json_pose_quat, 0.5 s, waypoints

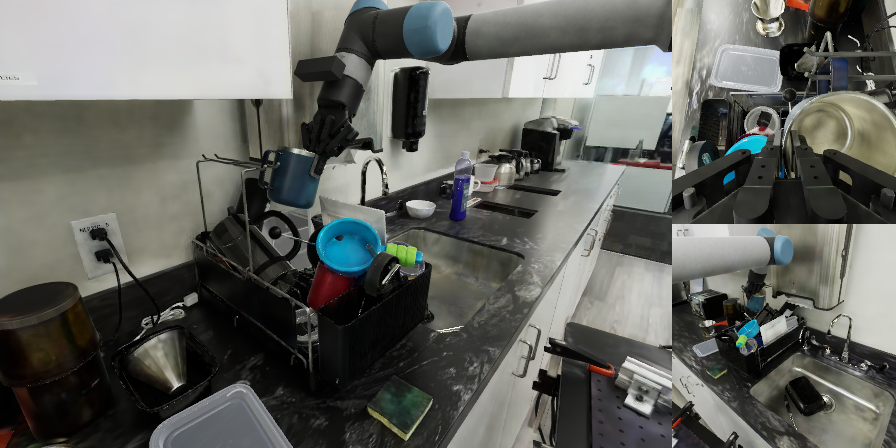R 712 282 345, 1 50 -86, 100 -1 0, 7. Camera 279 684 453, 65 -68 -35, -73 -69 -1
{"arm": {"position": [0.712, 0.282, 0.345], "rotation": [0.184, -0.687, -0.678, -0.185], "gripper": 0.007}}

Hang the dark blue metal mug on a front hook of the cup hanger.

{"arm": {"position": [0.720, 0.287, 0.321], "rotation": [0.243, -0.672, -0.654, -0.249], "gripper": 0.000}}
